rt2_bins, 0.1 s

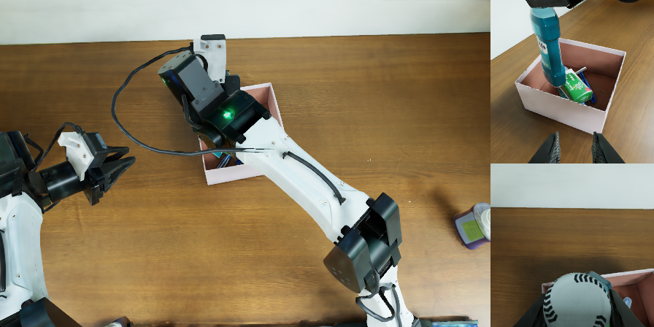R 480 77 245, 80 2 -60, 3 -100 0, 35. L 328 229 232, 51 -79 -34, -84 -54 -1, 20. Camera 39 35 907, 37 -2 -93, -4 -100 1

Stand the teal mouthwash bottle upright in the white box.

0 129 128 128 128 128 128 198 128 128 128 128 128 128 204
